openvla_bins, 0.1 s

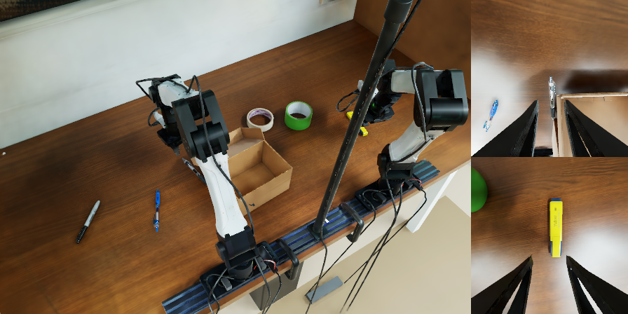R 417 -113 1371, -14 38 92, 95 -22 23, 49. L -161 -23 1286, 8 63 77, 78 -52 34, 36. Camera 1045, 0 -64 -77

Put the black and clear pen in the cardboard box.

129 128 129 122 130 127 132 128 128 130 118 136 122 97
